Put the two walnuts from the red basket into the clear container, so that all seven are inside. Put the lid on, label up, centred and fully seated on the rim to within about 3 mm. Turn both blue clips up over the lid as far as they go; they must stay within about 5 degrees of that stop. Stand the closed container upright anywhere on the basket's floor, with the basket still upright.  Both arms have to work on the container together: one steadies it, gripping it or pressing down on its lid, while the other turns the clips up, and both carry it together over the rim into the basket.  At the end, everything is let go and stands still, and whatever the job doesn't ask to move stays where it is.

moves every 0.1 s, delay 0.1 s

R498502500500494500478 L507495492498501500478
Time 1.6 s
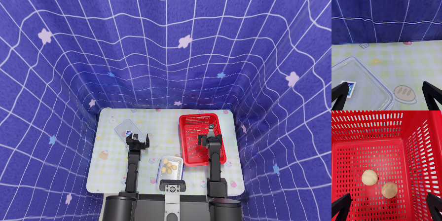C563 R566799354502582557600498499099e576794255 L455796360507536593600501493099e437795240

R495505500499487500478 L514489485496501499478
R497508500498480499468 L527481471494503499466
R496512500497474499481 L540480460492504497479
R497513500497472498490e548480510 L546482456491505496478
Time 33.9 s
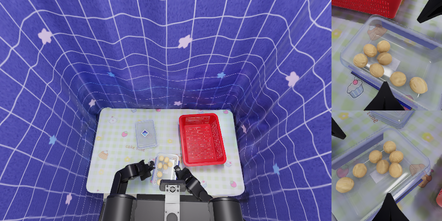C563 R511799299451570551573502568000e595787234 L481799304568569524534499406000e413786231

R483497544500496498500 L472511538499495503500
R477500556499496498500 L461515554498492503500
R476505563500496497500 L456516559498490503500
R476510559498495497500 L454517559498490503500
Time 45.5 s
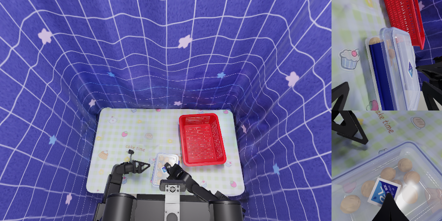C563 R497801304443567547564500577000e593789248 L468806312589538524543413477098e408781224

R502503497 L518501493486488485500
R502501499 L517499494490491488500
L511495495495495492500
L507493495500498496500
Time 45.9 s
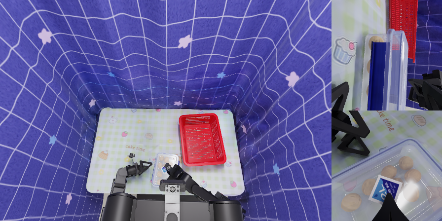C563 R498801303443568547564500577000e593789248 L473809311590529532530405502098e415784219

L504493496
L505495495
L505495495
L505495495
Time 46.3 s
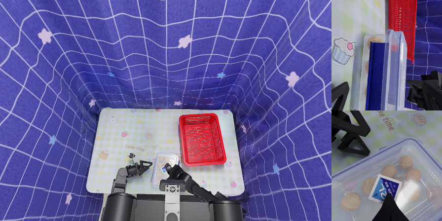C563 R498801303443568547564500577000e593789248 L473808311590529532530405502098e416784219

L504496496
L502497499
hold
hold
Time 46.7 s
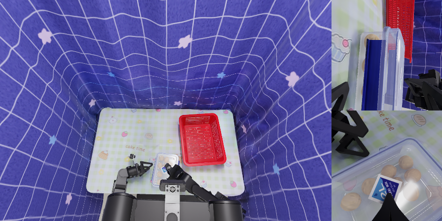C563 R498801303444568547564500577000e593789248 L474807310590527533528404502098e417784217

hold
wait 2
R502507503499500499500 L514502497
R504515505498500498500 L528505494
R507522503497500495500 L534504492
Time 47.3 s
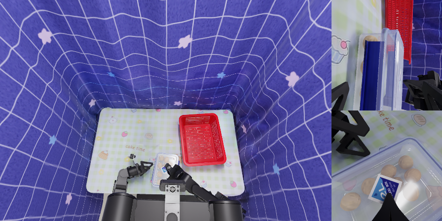C563 R498803303443568547563500577000e593789248 L477807310590527535528404502098e419785217

R509526499495501493500 L531501493
R511530498494501492500 L515489497
R512534497493501491500 L506478498
R512534497493501491500 L496475499502502500500
